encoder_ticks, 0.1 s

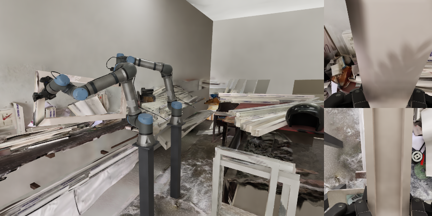R joints -50 -103 -64 -96 97 -47, 531 3 424, 1 18 -98, 100 -6 0, 47. L joints -24 -104 -96 -31 38 54, 576 770 381, 88 4 -48, -4 -99 -16, 52. Camera -769 1497 600, 45 -87 -21, -89 -46 0
1479,877,1323,953,3157,1513,47,1774,862,957,1700,2484,2659,52

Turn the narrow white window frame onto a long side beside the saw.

1485,866,1340,934,3146,1518,6,1774,850,947,1708,2478,2657,12
